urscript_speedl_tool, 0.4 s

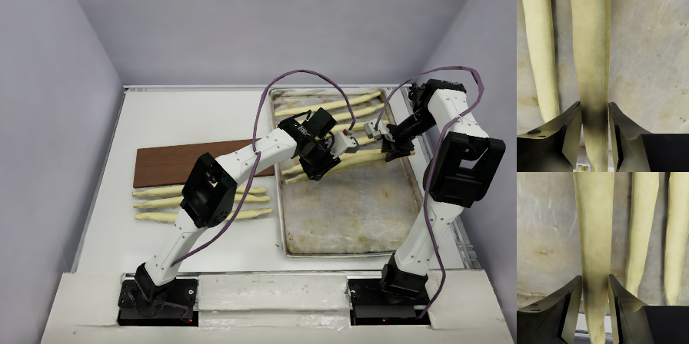R 395 752 494, -45 89 -7, -18 -1 98, 28. L 184 772 442, 55 83 11, 30 -8 -95, 27. Camera 859, 1 87 50, 100 -1 0

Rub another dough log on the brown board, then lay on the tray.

speedl(in_tool([-0.012, -0.001, 0.019, 0.00, 0.00, -0.01]), a=5) # right
rq_move(192) # right
speedl(in_tool([-0.012, 0.001, 0.019, -0.01, 0.00, 0.01]), a=5) # left
rq_move(195) # left
